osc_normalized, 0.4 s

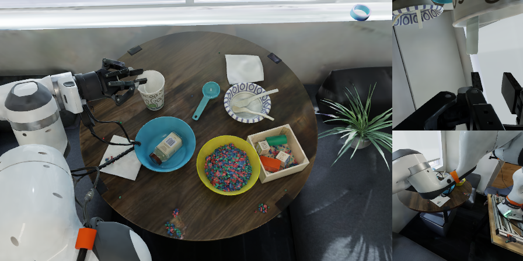R 762 149 178, 43 -87 -24, 90 37 24, 26. Camera 275 -13 796, 46 1 -89, 1 -100 0

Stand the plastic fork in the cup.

[0.022, -0.344, -0.043, 0.216, 0.054, 0.045, 0.41]
